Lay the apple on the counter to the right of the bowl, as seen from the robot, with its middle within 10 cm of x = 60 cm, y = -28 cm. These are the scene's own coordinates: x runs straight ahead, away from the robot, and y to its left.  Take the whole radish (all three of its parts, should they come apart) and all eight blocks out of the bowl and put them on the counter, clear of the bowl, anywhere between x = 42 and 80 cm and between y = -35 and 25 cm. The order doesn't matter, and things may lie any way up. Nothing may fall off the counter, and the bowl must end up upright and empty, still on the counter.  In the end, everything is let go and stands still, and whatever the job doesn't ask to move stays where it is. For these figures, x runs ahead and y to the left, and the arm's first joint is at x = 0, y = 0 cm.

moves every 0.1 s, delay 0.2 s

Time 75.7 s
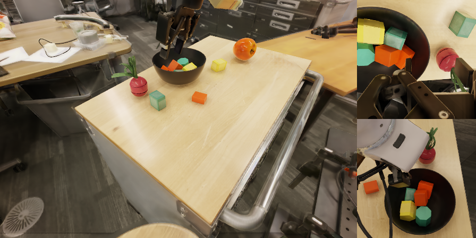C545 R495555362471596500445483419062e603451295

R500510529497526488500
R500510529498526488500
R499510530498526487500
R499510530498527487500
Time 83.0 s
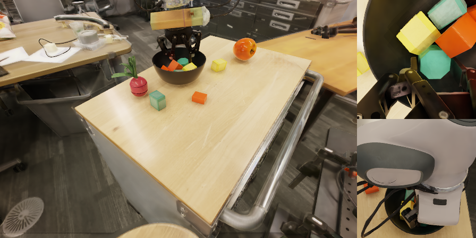C545 R504575387513599500401513504044e581475310

R501499499499500499463
R501500499499500499463
R501500498499500499463
R501500498
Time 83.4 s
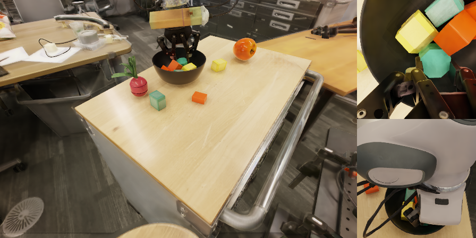C545 R503575388513599500401513504037e581476310

R502500498
R501500499
hold
hold
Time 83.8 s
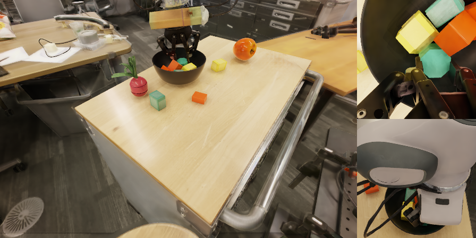C545 R503575388513599499401513504037e581476310

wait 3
R501487503500498501490
R503476506499497501490
R508456503498493501490
R514441499497489502490
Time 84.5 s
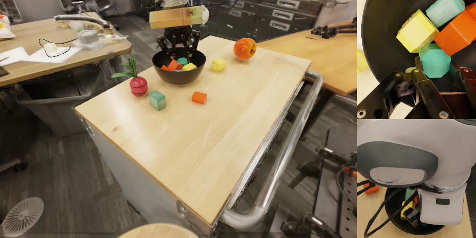C545 R503574388513599499401513503037e581476310

R525439482496486502490
R534443466495485503490
R540462454495486503490
R544480448496487502490
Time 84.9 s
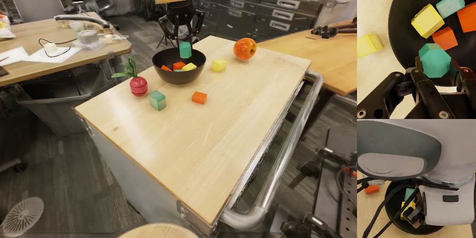C545 R506560389512599498401512492037e585471309

R545493447496488502490
R543506450498488503490
R542513452498489504490
R541517454499489504490
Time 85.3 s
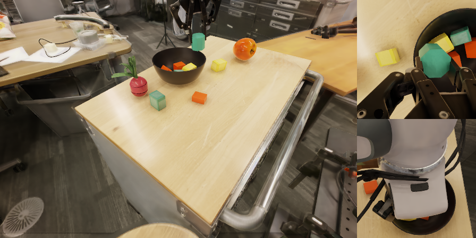C545 R515552378512599494403510478037e594459302

R537526459499489504490
R532531465499489505490
R527534471499490505490
R521527478500493504490
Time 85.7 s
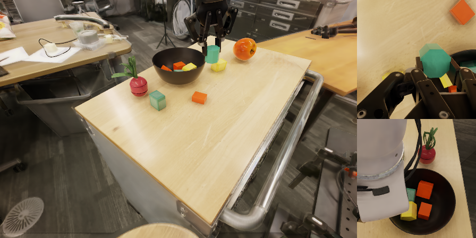C545 R524558367511599491406507466037e601453296

R516524485501494504490
R511520489501495504490
R508518492501495504490
R507516493501496503490
